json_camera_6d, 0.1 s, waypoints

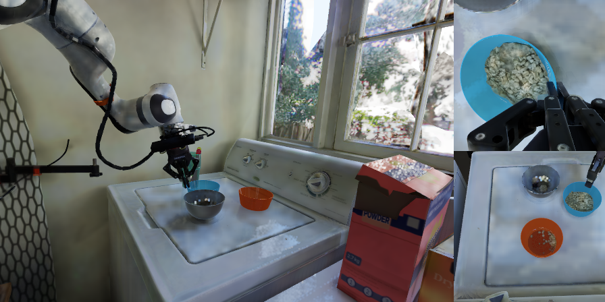R -142 117 817, 22 96 18, -97 22 -1, 3. Camera 326, 6 -98 -17
{"arm": {"position": [-0.142, 0.117, 0.817], "rotation": [0.049, 0.176, -0.983, -0.974, 0.224, -0.009], "gripper": 0.003}}

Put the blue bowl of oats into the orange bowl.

{"arm": {"position": [-0.129, 0.069, 0.809], "rotation": [0.048, 0.179, -0.983, -0.976, 0.217, -0.008], "gripper": 0.000}}
